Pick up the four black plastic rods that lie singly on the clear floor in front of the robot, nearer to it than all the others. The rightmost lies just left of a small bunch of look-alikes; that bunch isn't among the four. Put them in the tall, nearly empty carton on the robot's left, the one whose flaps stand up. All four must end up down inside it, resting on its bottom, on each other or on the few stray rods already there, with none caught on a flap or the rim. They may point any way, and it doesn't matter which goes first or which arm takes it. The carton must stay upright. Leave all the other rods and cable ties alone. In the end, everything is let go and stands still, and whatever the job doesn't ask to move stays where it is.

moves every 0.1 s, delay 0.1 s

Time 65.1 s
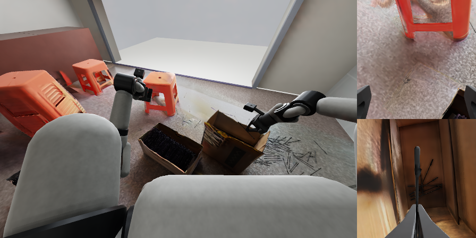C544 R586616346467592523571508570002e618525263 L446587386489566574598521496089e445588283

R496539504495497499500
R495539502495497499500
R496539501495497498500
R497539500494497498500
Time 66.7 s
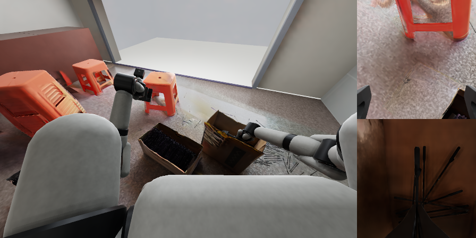C544 R583673348478598498563516576002e601566284 L446587386489566574598521496089e445588283

R498519495
R501517498499499499500
R502515500
R499512498
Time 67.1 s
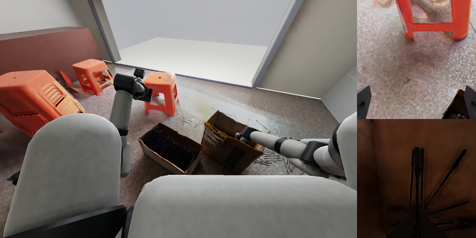C544 R583680348479598497563516576002e596571285 L446587386489566574598521496089e445588283

R499508498500500500515
R501505497500500500515
R503503498500500500509
R503503498
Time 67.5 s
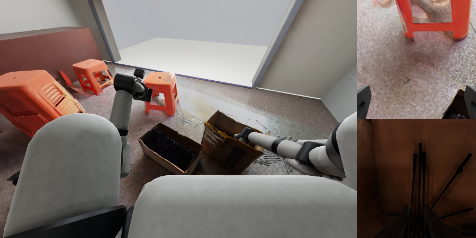C544 R582682348478598497563517576015e595572286 L446587386489566574598521496089e445588283

R503503498
R504503497
R503497498
R502490499
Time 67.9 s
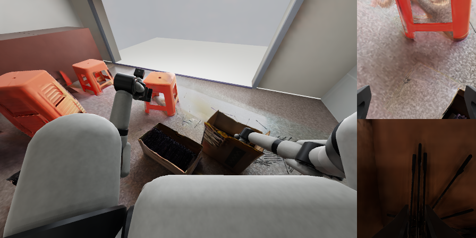C544 R582682348478598497563517576015e595572286 L446587386489566574598521496089e445588283

R503476500
R502466501
R505452505502500499500
R508443505503501499500
